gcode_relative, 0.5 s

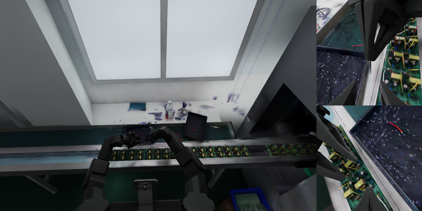R 549 27 98, 8 74 -67, 75 -49 -44, 0. L 539 83 101, 25 -85 -47, -96 -26 -5, 29. Camera -109 -54 1141, 70 -1 -72, -3 -100 -2

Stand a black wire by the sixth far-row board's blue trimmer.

T1 G91 G1 X-4.9 Y30.7 Z1.0 A-8.9 B-1.3 C1.1 S0.0
T2 G91 G1 X-7.8 Y64.7 Z10.1 A0.6 B1.2 C9.5 S29.9
